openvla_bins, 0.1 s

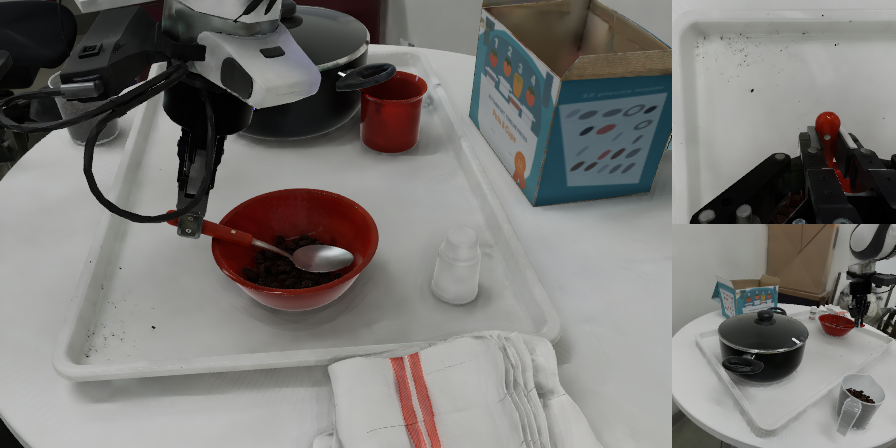R -138 -4 594, -26 77 58, -7 -61 79, 17. Camera 442, 0 -79 -62

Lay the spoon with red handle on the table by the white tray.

127 124 125 128 129 128 0
